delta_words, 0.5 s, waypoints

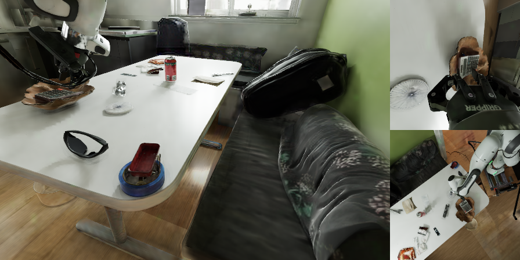R -445 213 662, -54 82 16, -75 -56 35, 42. Camera 317, 2 51 86, 100 -3 0

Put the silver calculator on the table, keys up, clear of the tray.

R left 3 down 17 away 12 cw 1 close 1
